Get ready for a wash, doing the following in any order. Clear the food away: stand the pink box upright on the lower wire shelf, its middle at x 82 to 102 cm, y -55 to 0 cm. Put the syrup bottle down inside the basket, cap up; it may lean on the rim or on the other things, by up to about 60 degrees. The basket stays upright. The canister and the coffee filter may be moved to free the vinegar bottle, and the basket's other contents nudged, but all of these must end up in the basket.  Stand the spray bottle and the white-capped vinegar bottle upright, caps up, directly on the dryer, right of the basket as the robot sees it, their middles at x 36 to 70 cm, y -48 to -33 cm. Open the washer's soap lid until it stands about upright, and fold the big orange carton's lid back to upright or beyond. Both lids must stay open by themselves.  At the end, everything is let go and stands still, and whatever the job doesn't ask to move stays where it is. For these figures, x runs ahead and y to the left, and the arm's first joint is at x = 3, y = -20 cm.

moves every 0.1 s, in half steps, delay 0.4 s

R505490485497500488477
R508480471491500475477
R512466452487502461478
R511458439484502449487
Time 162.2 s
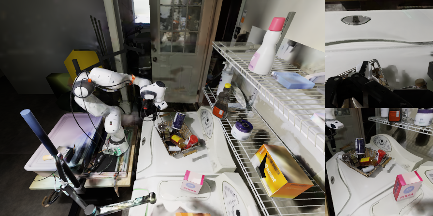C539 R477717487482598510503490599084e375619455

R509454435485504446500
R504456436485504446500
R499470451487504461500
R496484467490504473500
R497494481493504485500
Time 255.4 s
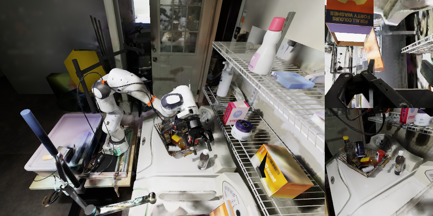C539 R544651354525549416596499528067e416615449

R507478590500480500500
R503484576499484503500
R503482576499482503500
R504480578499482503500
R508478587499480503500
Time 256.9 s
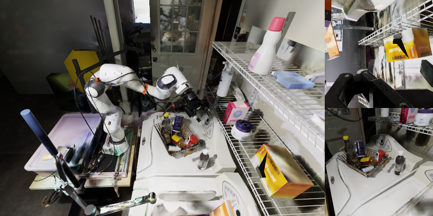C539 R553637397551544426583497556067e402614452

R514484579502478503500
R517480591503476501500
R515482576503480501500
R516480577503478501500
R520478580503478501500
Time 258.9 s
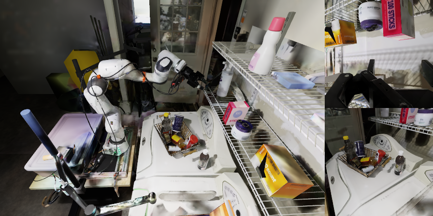C539 R563621452578540452553497584067e399614455

R541476583500478500500
R544472593500476500500
R539478577500480500500
R543480582501478502500
R547480586500476500500
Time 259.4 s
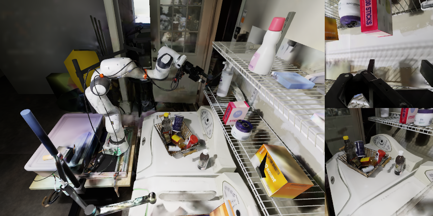C539 R566617466583539460544498590067e402613456

R553478594500474500500
R547482577500480500500
R552486578500480500500
R556486585500478500500
R562486594500476500500
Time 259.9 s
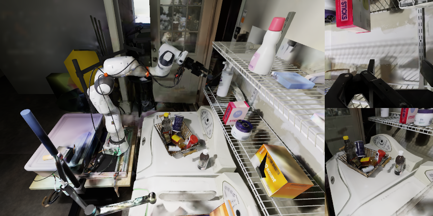C539 R571613481588538470533498594067e408613458

R555488579500480500500
R558490580499480498500
R561490582499478498500
R562490584499478498500
R558490577499480498500
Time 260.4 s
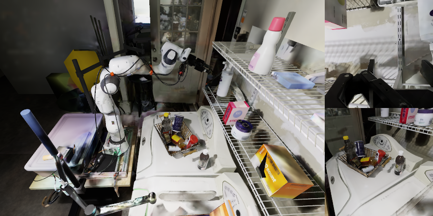C539 R577612495590538480522499597067e415614460

R553490568499482498500
R546488561499484498500
R539488551499486498500
R535488544501486497500
R530488540502488499500
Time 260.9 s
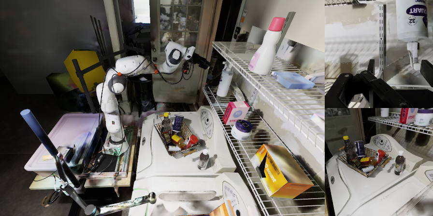C539 R584612507592537488513500599067e423616464

R528490537502490499500
R526490533500490500500
R524490534499490498500
R524490534499490498500
R523490528501490497500
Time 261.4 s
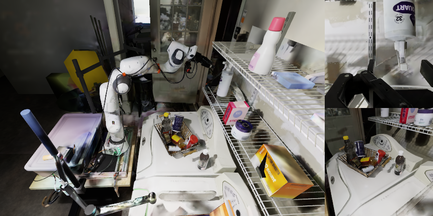C539 R589612513593537493507500600067e428617466

R519492523502492499500
R516492518502494499500
R514492515
R512492516
R512492516
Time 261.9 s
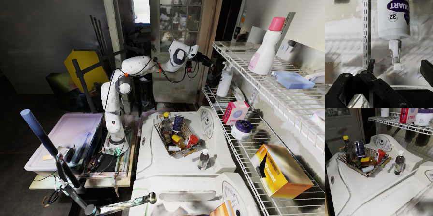C539 R591612516593537496505500600067e431618467

R511494514
R510496508
R507498503
R503498498
hold
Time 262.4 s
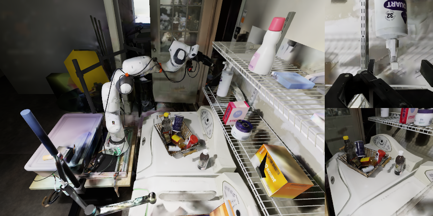C539 R591611517593537497504499600067e432619467

hold
hold
hold
hold
hold
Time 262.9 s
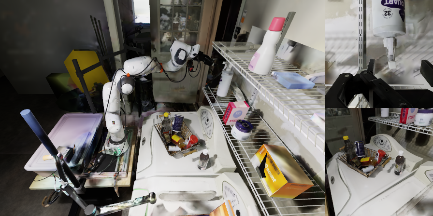C539 R593611518593536498502499600067e434620468

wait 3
R525510498498498501500
R554520499
R559520500
R579524502499498498500
R592524503501496497500
R591518502
R590516500
R583512500
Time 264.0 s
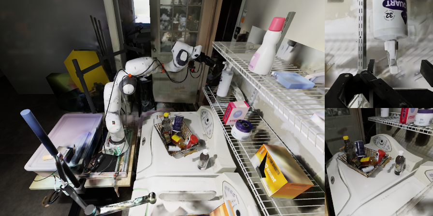C539 R597613518593537498502500600067e437621469

R574508501
R565504501501498497500
R554502499
R547502496
R539502494
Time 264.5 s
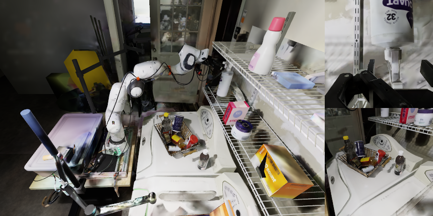C539 R609619518593537500500500600067e448628472

R536504494
R533504493
R532506494
R528506492
R522506491503502501486
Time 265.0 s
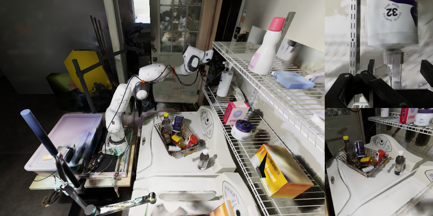C539 R616620519593536501499501600067e455634474

R517504489501502502486
R513502487502502503488
R510502489
R509502487
R509504487
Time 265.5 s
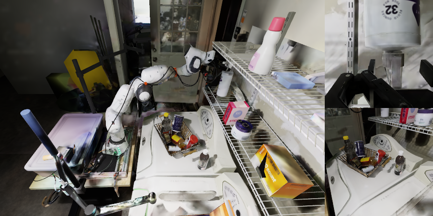C539 R620621520594535502498501600061e459637475

R507504489
R506502494
R503502498
hold
hold
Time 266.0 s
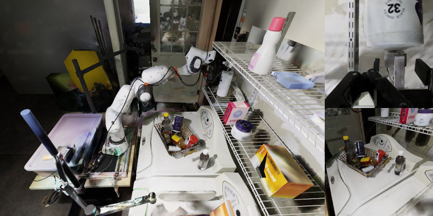C539 R621620519593536501499500600053e460638475

R498500501500500500460
R498500501499500498460
R497500499499500498460
R498500501499500498460
R498500501499500498467
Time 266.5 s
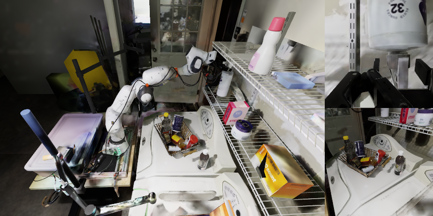C539 R622621518593536501499499600052e461639475

R498500501499500498468
R498500501499500498468
hold
hold
hold
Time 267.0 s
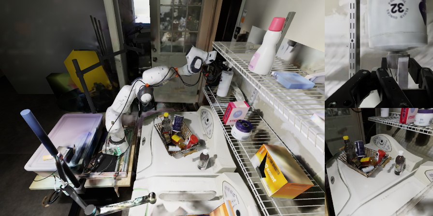C539 R622621518593536501499499600033e461639475

hold
hold
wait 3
R496500498
hold
hold
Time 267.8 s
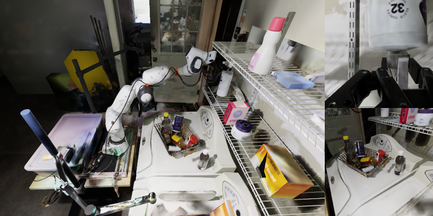C539 R622621519593536501499500600033e461639475

R482484497
R467470497
R439468494
R414468488500504500490
R395466484
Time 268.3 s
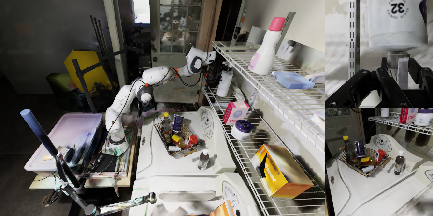C539 R621621518593536501499500600033e460638475

R383466480
R376468477502504499490
R375470475
R400472481
R402472484
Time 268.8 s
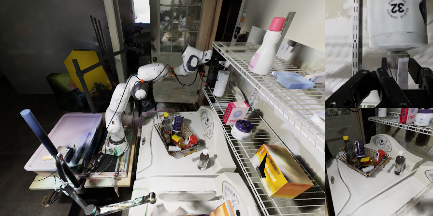C539 R613620518593537499501500600033e451631473

R400472485500500496490
R394470486500502496490
R412468492
R409468484500504496490
R408468475500506496490
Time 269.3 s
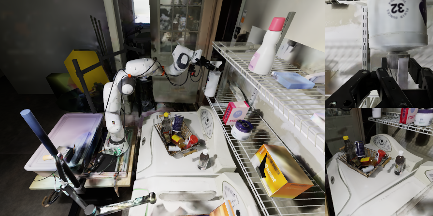C539 R595619514592538497504500600033e434620467

R403470467500510496490
R420468470500508496490
R420470463498512497490
R422472455497514495490
R418474445497518495490
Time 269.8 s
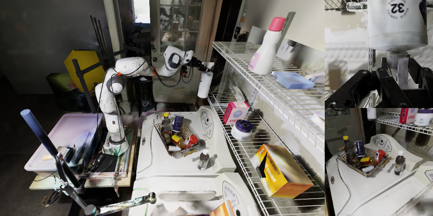C539 R580620511592538495506499600033e419615462

R433472457497514495490
R435472449497518495490
R439472441497520495490
R439474430497524495490
R450470444496518493490
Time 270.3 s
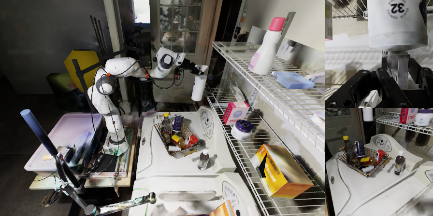C539 R567622502592538488513499599033e406613457

R450470439496520493490
R448470436496520493490
R443472429494524494490
R453466445493520493490
R449466442493520493490
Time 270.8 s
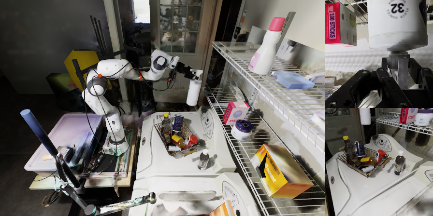C539 R558626491589539478524498597033e396614454

R447466439495520492490
R443468429496524493490
R452464443493520493490
R451462441493520493490
R450464439493522493490
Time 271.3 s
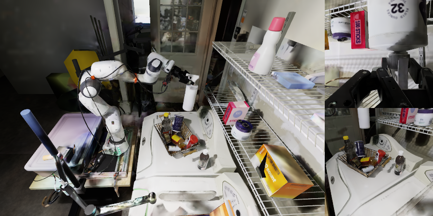C539 R549629478586540468536499593033e387615452

R444466431493524493490
R455462443493520493490
R452462443491520494490
R449462438491522494490
R444464431491524494490
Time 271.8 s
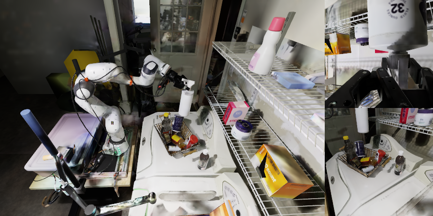C539 R541633466581540457547498588033e379618451

R455458443491520494490
R454458442491520494490
R451460438491522494490
R446462430491524494490
R455458443491520494490
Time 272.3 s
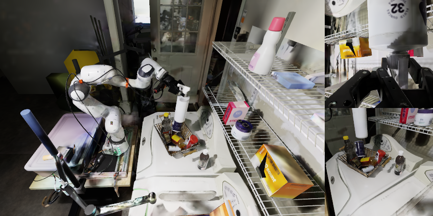C539 R532637453575540448558499582033e371621451

R454458442491520494490
R450460437491522494490
R445462428491524494490
R455458441490520495490
R454458439490520495490
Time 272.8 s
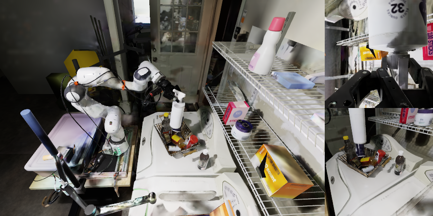C539 R524640441568541439567499574033e365624452

R451458434491520494490
R447460424491524494490
R456456438492520495490
R453456437491520496490
R451458434491520496490
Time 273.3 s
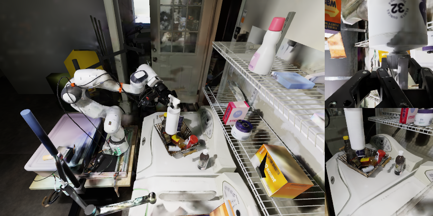C539 R515643430560540431576499565033e359627454

R446460426491524496490
R456456438491520496490
R455460436491520496490
R453462433490522495490
R447468424491524496490
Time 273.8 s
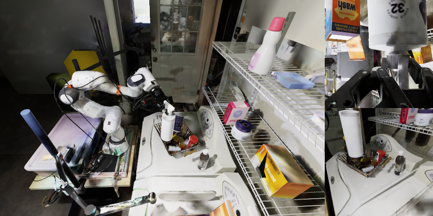C539 R507647417551540424583499556033e355630456

R457462440489520498490
R461476446489520498490
R466490450489522498490
R467506448489524498490
R475494457489518498490
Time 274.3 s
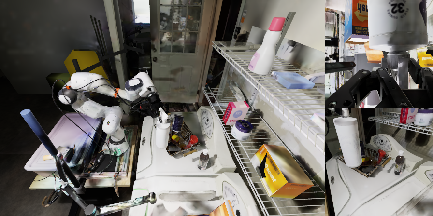C539 R498651405542540419589499545033e352632459

R485504469490516499490
R497512481490514499490
R505524485490514499490
R509510487490512499490
R514512491489512498490
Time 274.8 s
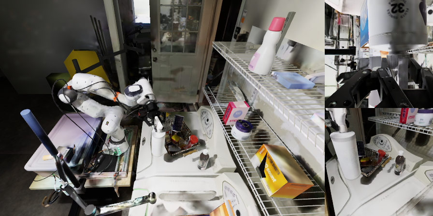C539 R492661397532540414594499535033e352632462

R519514493487510499490
R521524496487510499490
R523510495488508500490
R526514496490508499490
R529514493489508498490
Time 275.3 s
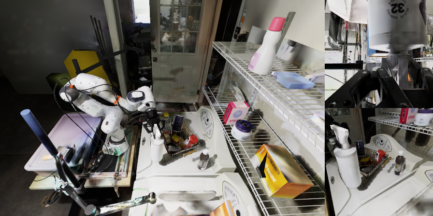C539 R490675396527541413596499529033e355630463

R531516492489508498490
R531510492488508500490
R531502492488506500490
R532492491490504499490
R532484491489504498490
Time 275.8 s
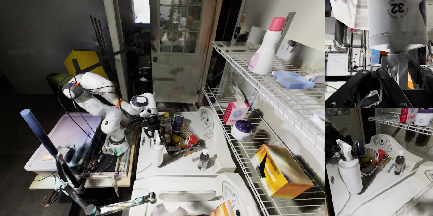C539 R489689397523540411597499524033e362626464

R531476490489502498490
R527480490490502499490
R525482491493502500490
R525488491494504502490
R522494491494504502490
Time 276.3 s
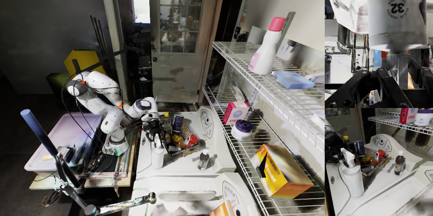C539 R490698397520539410598499522033e369622464

R522500491494504502490
R521502492
R520500490
R518500491
R518500491
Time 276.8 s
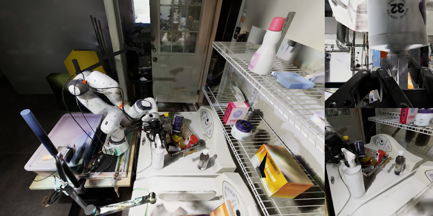C539 R491698397521537410597498522033e370621465

R518500491
R518500491
R518500491
R518500491
R518500491
R518500491
R516500492
R516500495
R512500497
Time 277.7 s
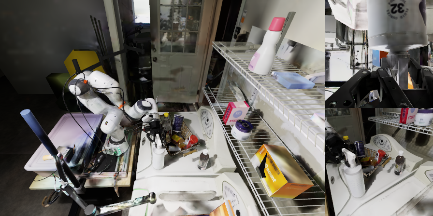C539 R491698397522536409597498522033e371621465

R507502500
hold
R498502504
R498502504
R495502503
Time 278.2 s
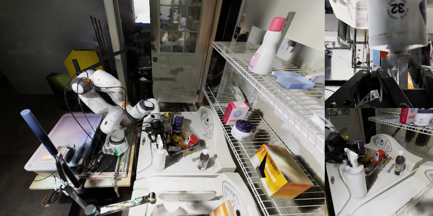C539 R494698396519535408598499521033e376619466

R495502503
R495502503
R495502503
R495502503
R497502502
R497504502
R497506502
R496506505503500501528
R496506505503500501528
R496506505503500501528
R499500503500498500521
R504490502499496498513
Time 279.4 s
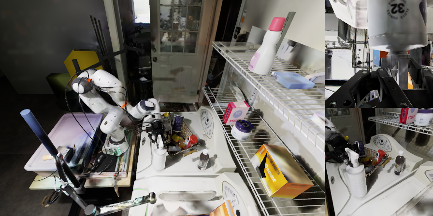C539 R494698396519535408598500520033e377619465

R504488502499496498505
R504486502
R504486502
R503488501
R501490502
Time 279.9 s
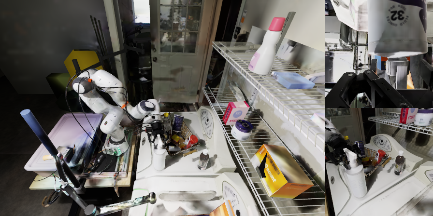C539 R493700396518537409598500519061e377618465

R500494500
hold
hold
R497504499
R497504499
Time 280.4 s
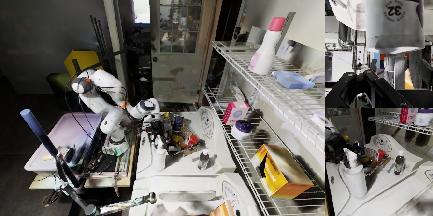C539 R494698396519536409598499520061e376619465

hold
hold
hold
hold
R494482525500500500524
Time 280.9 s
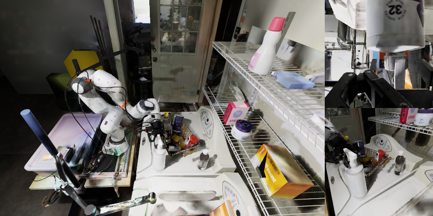C539 R494698397520536409598500521061e376619466

R488462552500500500524
R479440587500502500522
R468420610497504499513
R465416612497504499505
R467418604
R474444567
